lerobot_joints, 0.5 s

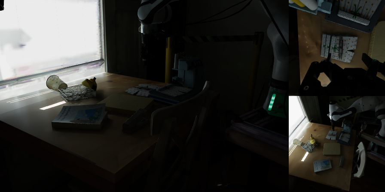R joints 61 39 -48 -97 33 121 -24, 621 244 166, -1 0 -100, -45 89 0, 88. Camera -438 1104 449, 75 -58 -33, -62 -79 0
{"j1.pos": 61.1, "j2.pos": 39.4, "j3.pos": -47.8, "j4.pos": -96.7, "j5.pos": 32.5, "j6.pos": 120.7, "j7.pos": -23.6, "grip.pos": 100}

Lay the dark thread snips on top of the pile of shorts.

{"j1.pos": 60.8, "j2.pos": 39.8, "j3.pos": -47.9, "j4.pos": -95.9, "j5.pos": 32.5, "j6.pos": 120.2, "j7.pos": -23.5, "grip.pos": 100}
